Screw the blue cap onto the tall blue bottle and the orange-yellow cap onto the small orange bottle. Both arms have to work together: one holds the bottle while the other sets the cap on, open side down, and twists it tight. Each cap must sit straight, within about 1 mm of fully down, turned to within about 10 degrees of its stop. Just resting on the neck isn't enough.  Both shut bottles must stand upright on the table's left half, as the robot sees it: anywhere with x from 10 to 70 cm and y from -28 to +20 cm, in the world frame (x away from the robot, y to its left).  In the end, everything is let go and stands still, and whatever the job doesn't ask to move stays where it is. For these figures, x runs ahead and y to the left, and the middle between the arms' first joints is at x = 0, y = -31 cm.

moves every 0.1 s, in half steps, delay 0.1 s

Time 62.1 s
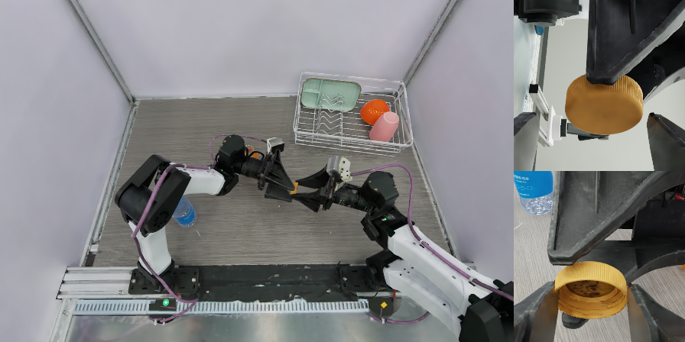C560 R524660331405501531531502595039 L525662332595501469502400504061

L506496510
L502502506
hold
hold
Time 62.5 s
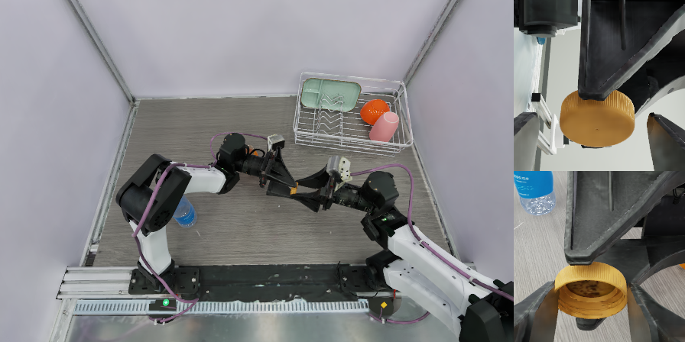C560 R524660331405501531531502595039 L526662334596501470502400503061

hold
hold
hold
hold
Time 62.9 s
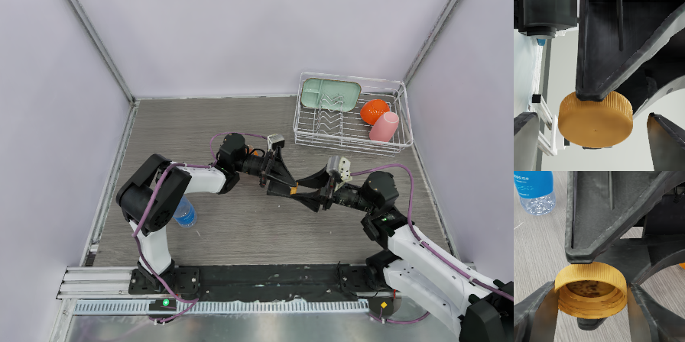C560 R524660331405501531531502595039 L526662334596500471501400503061

hold
hold
hold
L499502498498500501466
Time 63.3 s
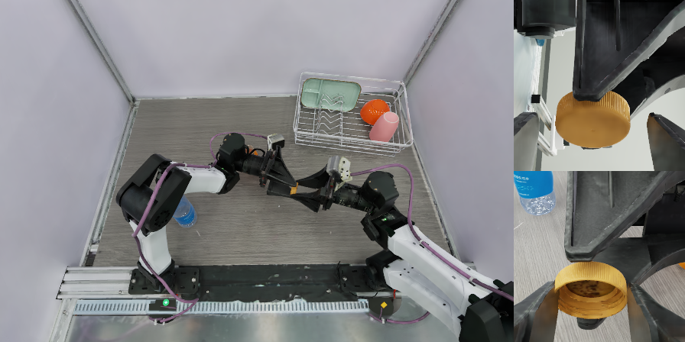C560 R524660331405501531531502595039 L526662334596500471501400503061

L499502498500500500466
L499502498500500500476
L499500498498500501490
L499500498498500501490
